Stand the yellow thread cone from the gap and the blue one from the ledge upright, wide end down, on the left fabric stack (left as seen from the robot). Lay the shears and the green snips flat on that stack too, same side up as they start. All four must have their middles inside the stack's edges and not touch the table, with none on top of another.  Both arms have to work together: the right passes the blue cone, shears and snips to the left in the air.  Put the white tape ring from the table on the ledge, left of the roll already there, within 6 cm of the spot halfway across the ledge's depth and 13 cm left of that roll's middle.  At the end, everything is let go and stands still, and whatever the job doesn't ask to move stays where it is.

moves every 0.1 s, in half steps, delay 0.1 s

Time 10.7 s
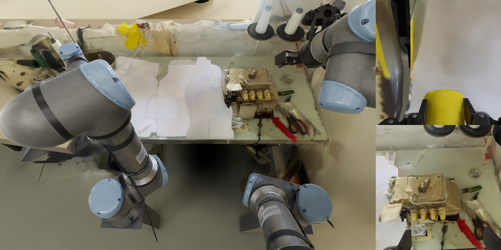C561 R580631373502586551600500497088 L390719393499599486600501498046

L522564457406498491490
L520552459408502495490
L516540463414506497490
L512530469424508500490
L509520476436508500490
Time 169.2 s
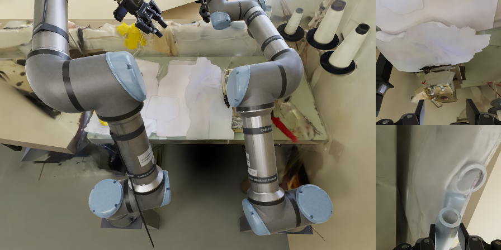C561 R547685502533584542484461591031 L475645433568571480529500596054

R349388341495496588490
R351386333493496586490
R361388332492496580490
R377396341492496572490
R399410362493498560490
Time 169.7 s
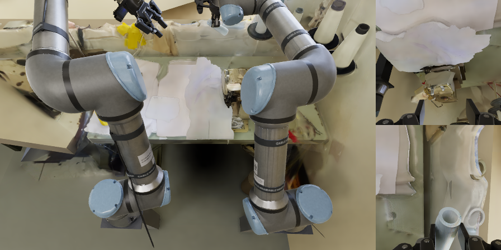C561 R523668477489591540502460592031 L474645433568571480529500596054

R426432394494498544490
R454454429496498528490
R474472459497500516490
R487484477500500508490
R495490490
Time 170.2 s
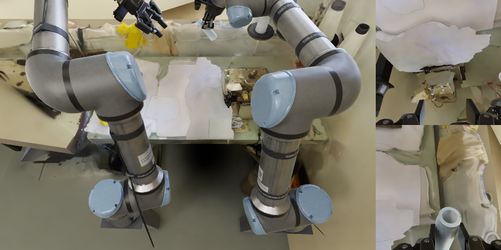C561 R514661464472589537508464593031 L474645433568571480529500596054

R498492494
R500494498
R502496498
hold
hold
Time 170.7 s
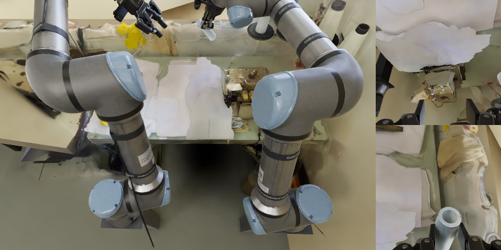C561 R514660464471588537508464593031 L474645433568571480529500596054

hold
R492496496500500504490
R469486480497500516490
R436470456496498532490
R402450426493496550490
R376428397492494566490
R359410372488492577490
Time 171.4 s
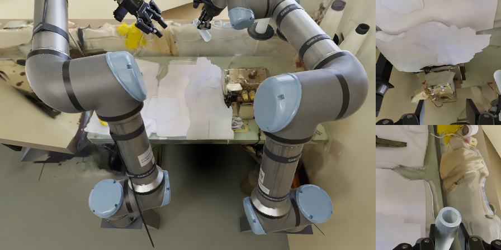C561 R508656459461585536512466593031 L474645433568571480529500596054

R358396354485488581490
R368392346484486579490
R392398358484486569490
R420418385487488553490
R448444421490492536490
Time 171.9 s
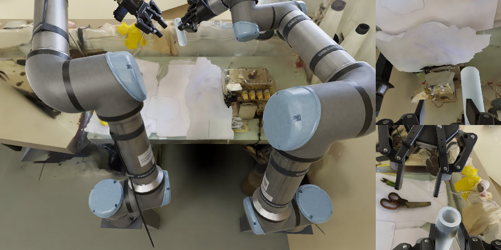C561 R488642439429565528518478596031 L474645433568571480529500596054

R471468452495494520490
R485484475497498510490
R493492488
R496498494
R496500498
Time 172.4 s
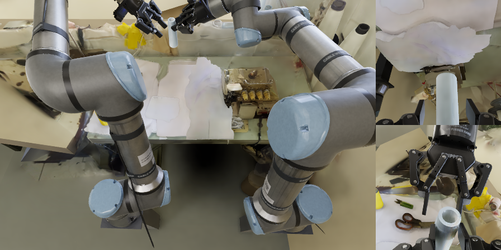C561 R483636431421557524518483597031 L474645433568571480529500596054

R498500498
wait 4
R484494507
R451482515498498502490
R435476520
R443480519
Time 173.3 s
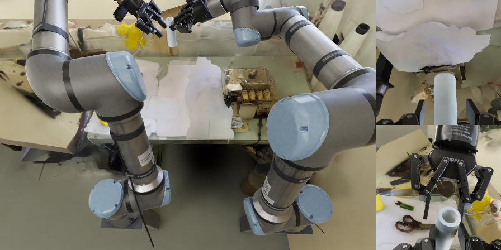C561 R480635432421556524517484597031 L474645433568571480529500596054

R459486514
R477494509
R490498505
R496502504
hold
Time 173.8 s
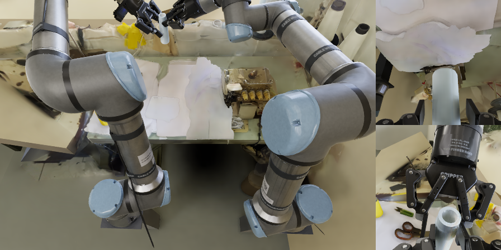C561 R475633433420556523517484597031 L474645433568571480529500596054

hold
hold
L500500500500500500460
L500500500500500500460
L500500500500500500460
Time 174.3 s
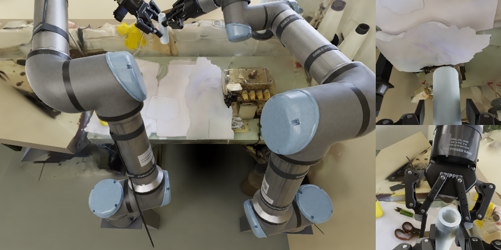C561 R474633433420556523517485597031 L474645433568571480529500596054

hold
L500500500500500500460
L500500498500500500467
L500500498500500500467
L500500498500500500467
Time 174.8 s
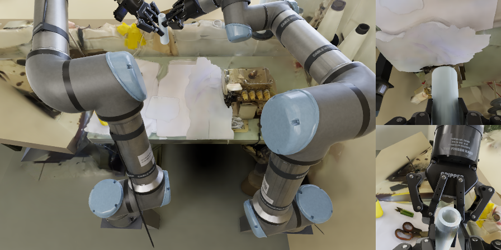C561 R474633433420556523517485597031 L475645434568571480528500596033

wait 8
R500496502500500502518
R502496502500500502518
R502494500500500502518
R502494500500500502518
R502494500500502500518
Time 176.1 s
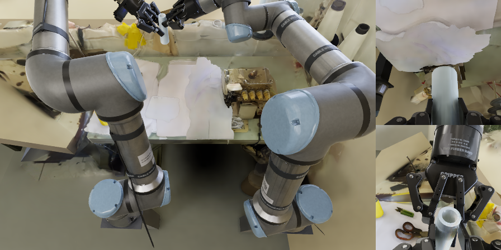C561 R475633433420556523517485597039 L475645433568570480528500596033

R500494496
R506486494
R512478493
R519470491
R523464491
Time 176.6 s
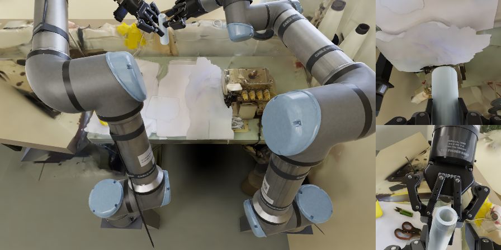C561 R476632433421556523518485597049 L475645433568571480528500596033

R521466491
R514472493
R508482494
R502488496
R500492498
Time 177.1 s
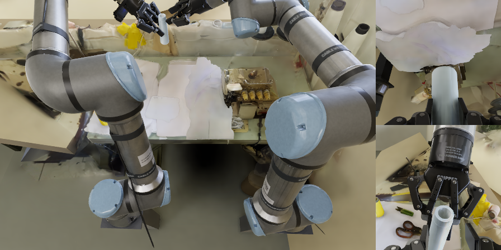C561 R479628432421556523518485597049 L475645433568571480529500596033

R498494498
R498494498
R498496498
R498496498
hold
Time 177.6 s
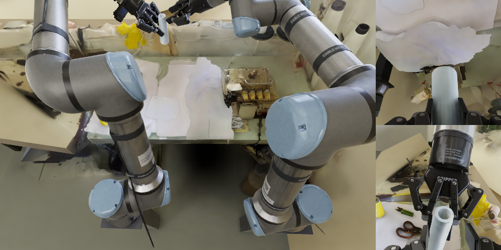C561 R479627432421556523518485597049 L475645433568571480528500596033

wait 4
L490514497500504502490
L464556490500510504490
L425616474502520508490
L381686447501532510490
L394666452502528508490
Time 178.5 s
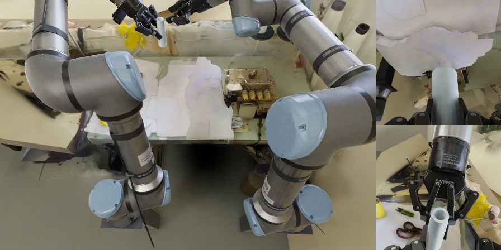C561 R479627432420556523518485597049 L469653432565572477533500594033

L368708421502538508490
L352738386500546508490
L377696399500540506490
L365720362498548504490
L404660391496536502490
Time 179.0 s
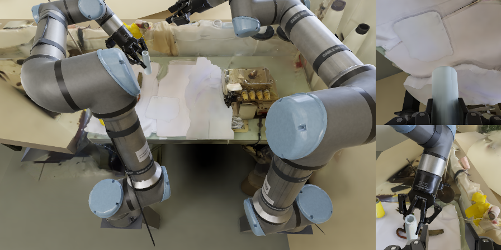C561 R479627432420556523518485597049 L451681420557575467550500587033

L394680356494542498490
L393688330492548494490
L416652357494540494490
L421648341492542492490
L434628350492538492490
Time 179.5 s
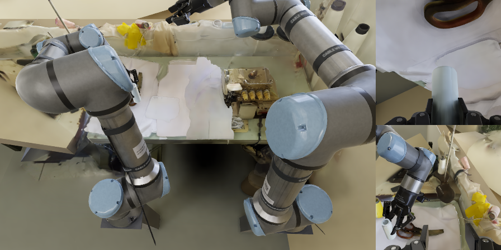C561 R479627432420556523518485597049 L435707400549574453568502573033

L449602371494530492490
L465572406496522494490
L481544441496514496490
L490522467498508498490
L495510484
